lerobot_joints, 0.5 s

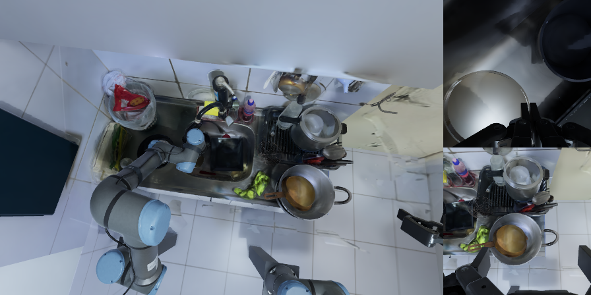R joints -85 -67 -65 -108 89 2, 323 -471 804, 49 2 -87, 4 -100 -1, 88. L joints -100 -125 -104 -40 90 -61, 569 125 92, 1 0 -100, 77 -64 1, 3. Camera 255 -40 1312, 29 4 -96, 15 -99 0
{"right_j1.pos": -85.5, "right_j2.pos": -67.1, "right_j3.pos": -65.1, "right_j4.pos": -108.4, "right_j5.pos": 89.3, "right_j6.pos": 1.6, "right_grip.pos": 100, "left_j1.pos": -100.1, "left_j2.pos": -124.6, "left_j3.pos": -104.4, "left_j4.pos": -40.2, "left_j5.pos": 90.5, "left_j6.pos": -60.9, "left_grip.pos": 4}

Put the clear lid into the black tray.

{"right_j1.pos": -85.5, "right_j2.pos": -67.1, "right_j3.pos": -65.1, "right_j4.pos": -108.4, "right_j5.pos": 89.3, "right_j6.pos": 1.6, "right_grip.pos": 100, "left_j1.pos": -107.0, "left_j2.pos": -122.1, "left_j3.pos": -98.8, "left_j4.pos": -41.0, "left_j5.pos": 92.1, "left_j6.pos": -67.7, "left_grip.pos": 0}
